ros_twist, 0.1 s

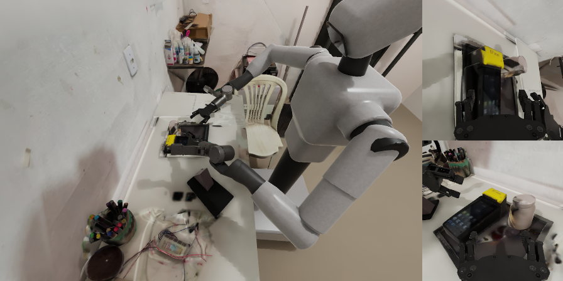R 517 -170 83, 66 73 -20, 73 -68 -6, 72. L 547 12 102, 67 -57 -49, -3 -67 74, 72. Camera 390 522 721, 4 -65 -76, -100 -7 0

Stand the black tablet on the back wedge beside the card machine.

right_twist: {linear: {x: -0.042, y: 0.003, z: 0.006}, angular: {x: -0.02, y: 0.04, z: -0.10}}
right_gripper: {position: 0.072}
left_twist: {linear: {x: 0.000, y: 0.000, z: 0.000}, angular: {x: 0.00, y: 0.00, z: 0.00}}
left_gripper: {position: 0.072}
